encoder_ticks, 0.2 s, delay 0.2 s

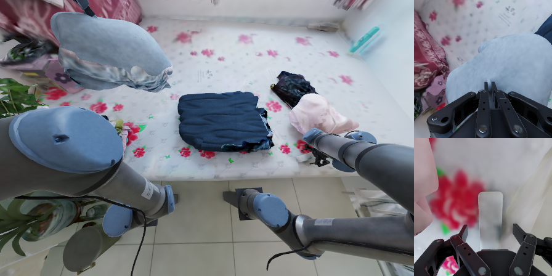R joints -134 -107 -122 -41 90 31, 254 -734 13, 0 0 -100, -97 -24 0, 88. L joints -73 -108 -43 -98 85 58, 675 354 557, 37 2 -93, -62 -74 -27, 9. Camera 91 -26 761, 40 -5 -92, -5 -100 3
524,832,661,1580,3071,2402,88,1223,822,1563,931,3014,2705,9

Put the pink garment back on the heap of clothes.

524,856,672,1544,3071,2402,87,1223,822,1563,931,3014,2705,0
